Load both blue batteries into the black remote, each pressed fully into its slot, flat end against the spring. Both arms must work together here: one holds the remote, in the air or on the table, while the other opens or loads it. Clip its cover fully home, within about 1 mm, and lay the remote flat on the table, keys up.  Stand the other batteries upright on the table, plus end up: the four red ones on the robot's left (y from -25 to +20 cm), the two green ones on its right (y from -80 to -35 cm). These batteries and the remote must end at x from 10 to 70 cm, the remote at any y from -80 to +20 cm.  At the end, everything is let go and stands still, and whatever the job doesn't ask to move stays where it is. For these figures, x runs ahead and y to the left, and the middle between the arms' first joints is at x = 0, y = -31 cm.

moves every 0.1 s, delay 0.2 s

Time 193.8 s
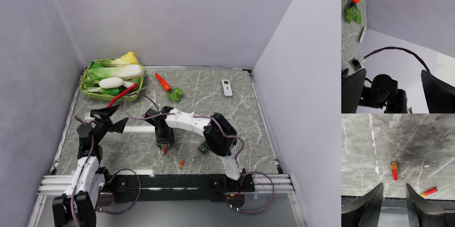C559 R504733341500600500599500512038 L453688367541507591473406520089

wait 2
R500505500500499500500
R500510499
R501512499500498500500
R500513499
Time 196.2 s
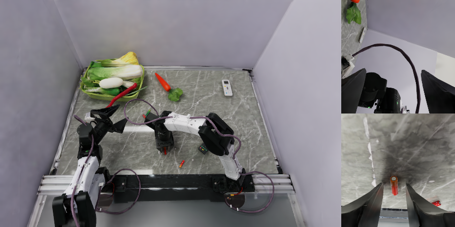C559 R504741341499600500599501515032 L453688367541507591473406520090

R499500501500500500491
R499500501500500500491
R499500501500500500491
R499487501
R500474501
R496467510500504500491
R492461519500509501491
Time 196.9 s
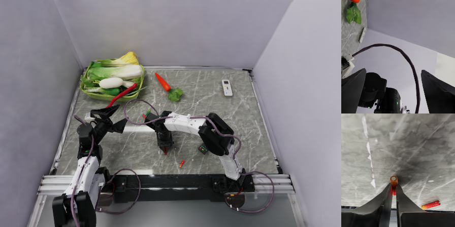C559 R504740340500600500599500515010 L453688367541508591473406520090

R488466531500516501491
R490477538499522499491
R498490531497520497491
R499494531497522496491
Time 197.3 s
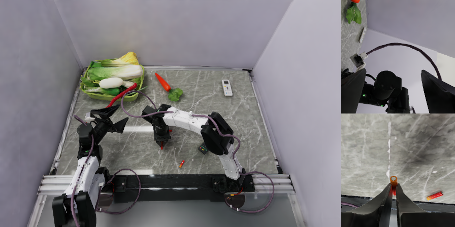C559 R498731348495600502600505507010 L453688367541508591473406520090

R497491529497522497491
R494487527499520499491
R494488528499519499491
R499490523498518498491
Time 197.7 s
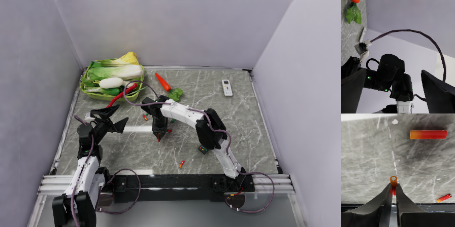C559 R495732356497600501600503492010 L453688367541508591473406520090

R498491522498517498491
R500492519498516498491
R503492513498513498491
R504494509499510498491
